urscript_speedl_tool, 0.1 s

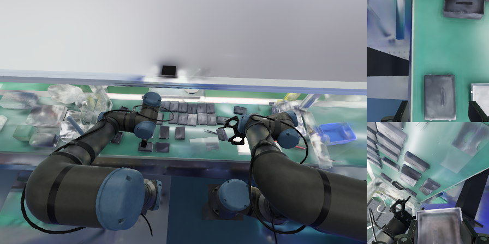R 194 848 414, -87 49 -1, 26 46 -85, 54. L -198 941 422, -27 95 -16, 3 18 98, 75. Camera 1023, 1 87 49, 100 -1 0

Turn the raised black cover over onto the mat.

speedl(in_tool([-0.001, 0.007, -0.004, 0.00, 0.00, 0.00]), a=5) # right
rq_move(128) # right
speedl(in_tool([0.000, 0.000, 0.000, 0.00, 0.00, 0.00]), a=5) # left
rq_move(39) # left
